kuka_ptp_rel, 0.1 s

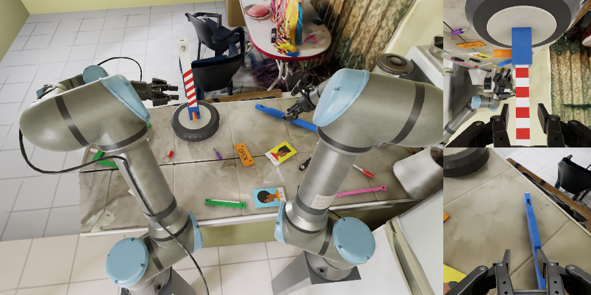R joints 64 -74 121 -145 -60 -75, 579 -284 81, 35 41 -84, 78 -62 2, 44. L joints -65 -119 -89 -119 25 -31, 624 185 214, 8 -96 -26, 100 9 0, 47. Camera -155 49 945, 56 -3 -83, -9 -100 -3

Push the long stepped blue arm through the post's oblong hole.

R: PTP_REL {A1 -1.01, A2 0.85, A3 -1.86, A4 2.94, A5 -0.53, A6 -3.02}
L: GRIP(47.0)
